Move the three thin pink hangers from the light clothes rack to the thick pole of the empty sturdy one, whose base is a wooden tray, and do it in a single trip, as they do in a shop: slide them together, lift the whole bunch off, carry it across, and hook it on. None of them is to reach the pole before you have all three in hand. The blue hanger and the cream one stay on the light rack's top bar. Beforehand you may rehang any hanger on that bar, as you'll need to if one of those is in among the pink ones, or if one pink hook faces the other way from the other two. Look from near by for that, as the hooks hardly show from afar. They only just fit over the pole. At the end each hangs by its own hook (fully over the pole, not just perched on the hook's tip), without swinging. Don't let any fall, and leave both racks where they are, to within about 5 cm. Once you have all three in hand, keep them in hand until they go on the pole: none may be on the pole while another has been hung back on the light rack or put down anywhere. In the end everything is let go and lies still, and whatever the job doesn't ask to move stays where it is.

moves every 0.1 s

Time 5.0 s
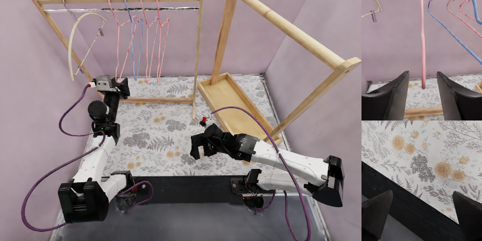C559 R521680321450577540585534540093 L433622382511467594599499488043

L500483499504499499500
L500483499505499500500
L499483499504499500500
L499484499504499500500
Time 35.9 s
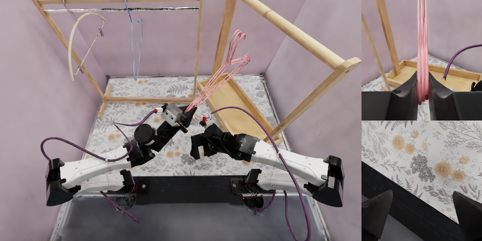C559 R521680321450577540585534540093 L512617341569469566570505429010

L521482521502511495490
L521479519503513493490
L520472519505514491490
L523467527507515489490
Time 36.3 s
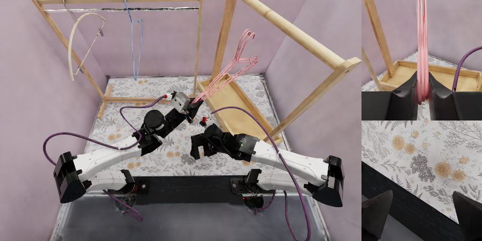C559 R521680321450577540585534540093 L519619351575472561564505423010

L515469521506512489490
L516470519507513489490
L517466519508515489490
L520461526510516487490
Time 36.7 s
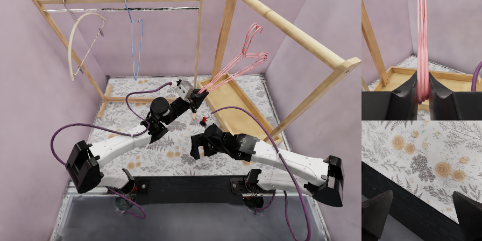C559 R521680321450577540585534540093 L524619359579471554557503418010

L514465521509512488490
L514469519508512489490
L516468518508513489490
L519463523509513488490
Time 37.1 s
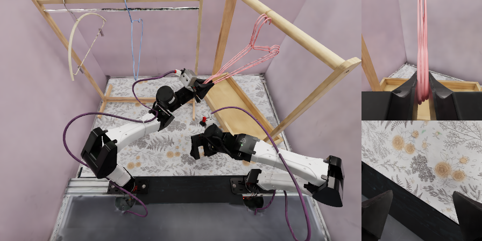C559 R521680321450577540585534540093 L531617370583465543547502412010

L513468520508511489490
L511474515507508491490
L510477509506507492490
L512478508505506493490
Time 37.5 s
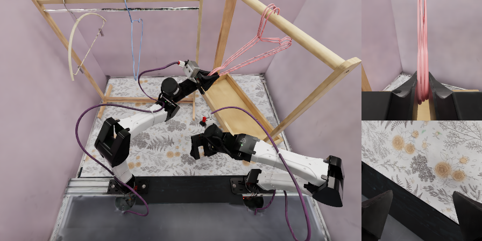C559 R521680321450577540585534540093 L536614377585460535540503408010

L509481508504504494490
L506481507504503494490
L503481506504502494490
L502480506504501494490
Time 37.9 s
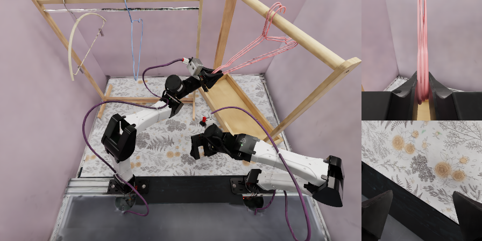C559 R521680321450577540585534540093 L540614379585459532536503407010

L502481507504501494490
L502482507504501494490
L501483507504501494490
L498484505503500494490
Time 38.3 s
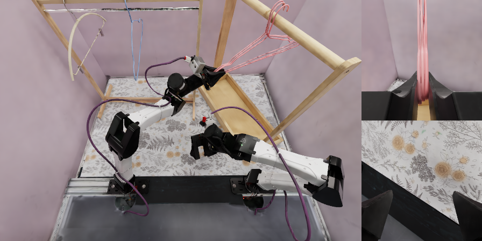C559 R521680321450577540585534540093 L543614381586458530534504406010

L496483503503500495490
L494482502503499495490
L494482502503499495490
L494483502503499495490
L494483502503499495490
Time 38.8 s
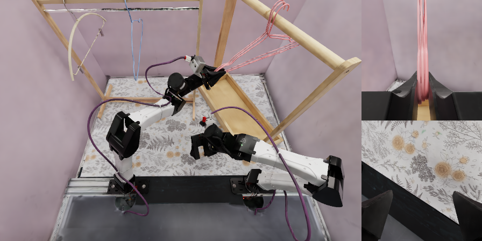C559 R521680321450577540585534540093 L543613381585457529534504406010

L495484502503499495490
L496489501502499496490
L498495501
L500501502
